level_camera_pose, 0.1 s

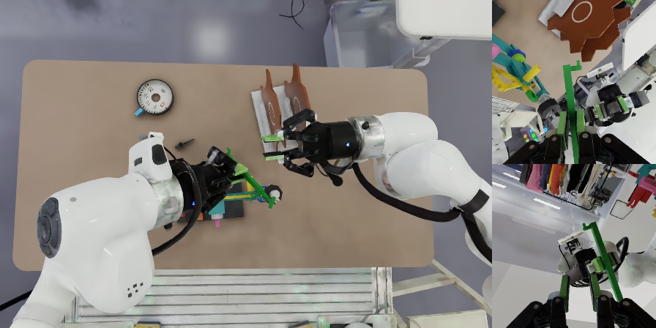R 86 666 87, -98 -13 -13, 7 39 -92, 24. L 25 670 38, 68 70 23, 26 -53 81, 8. Camera 1020, 6 99 8, 100 -6 0
R522666272402487487507539408024 L506668259568570523526447581008

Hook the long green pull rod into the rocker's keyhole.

R521667271402487487507539408024 L506669264572565526512451586000
